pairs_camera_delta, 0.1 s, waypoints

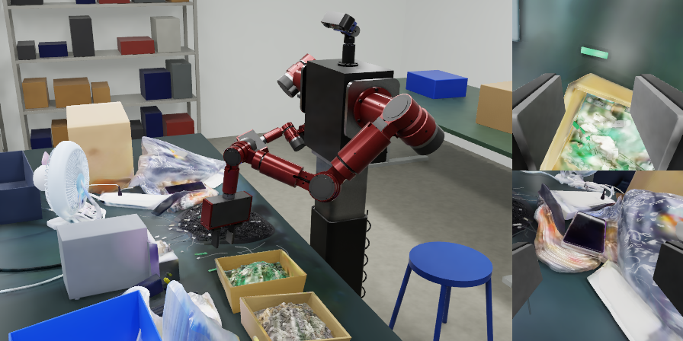R -106 -57 2336, -87 46 -15, -42 -56 71, 78. L -101 212 1669, -13 92 37, 78 -13 61, 44. Camera 884, 0 -94 -34

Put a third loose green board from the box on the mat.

L: position x=+42 y=+15 z=-33 rotation rx=+0.9 ry=-17.9 rz=-9.4
